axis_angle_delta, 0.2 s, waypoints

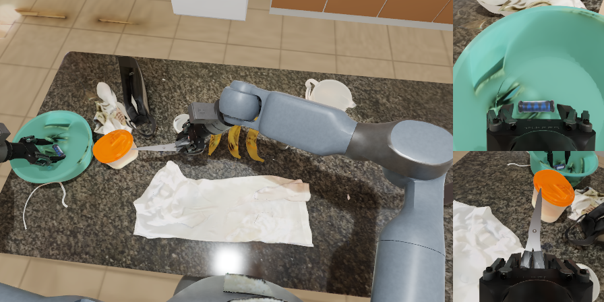R 461 215 137, -6 60 -80, 93 32 17, 37. L 446 670 23, 42 -23 -88, -66 -74 -12, 72. Camera 122 31 886, 41 4 -91, 11 -99 0

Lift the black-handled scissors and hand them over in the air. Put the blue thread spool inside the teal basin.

right gripper: 0.0
left position: -1.0 0.7 2.3; rotation: -0.06 -1.00 -0.07 0.1; gripper: 7.2
